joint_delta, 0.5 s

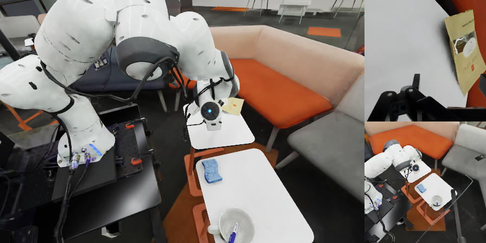R joints -39 59 38 -113 86 166 -40, 597 85 106, 42 63 -66, 76 16 63, 80. Camera 220 -542 738, 20 69 -69, 94 -34 -6

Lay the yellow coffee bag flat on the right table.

R531633533636714488053499
